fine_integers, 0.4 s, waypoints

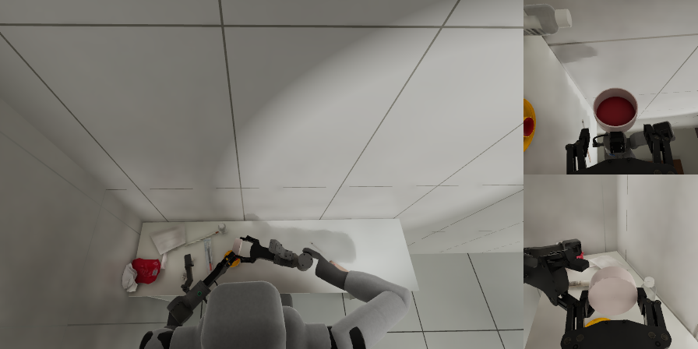R 312 44 130, 24 97 0, 97 -24 0, 64. L 278 73 131, 72 -70 -1, 0 0 100, 72. Camera 60 -14 1192, 48 -3 -88, -3 -100 2
31158,4357,13041,-13882,-10811,-13890,6359,27755,7321,13075,14843,6276,6243,7240

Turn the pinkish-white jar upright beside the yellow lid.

31160,4356,13043,-13890,-10801,-13892,5316,31390,6302,13353,14835,6283,6229,7240
